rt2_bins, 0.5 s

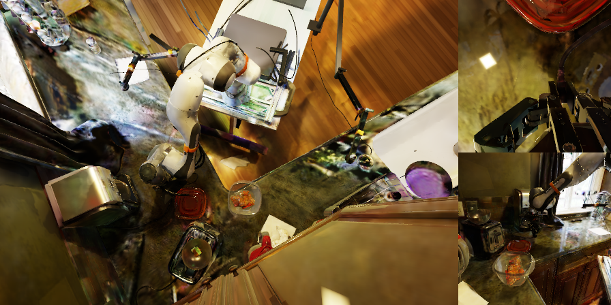R 596 -137 38, -2 -1 -100, 91 -42 -1, 13. Camera 650 207 1396, -21 -8 -97, -34 94 0

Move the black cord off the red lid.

0 126 124 117 128 128 131 255
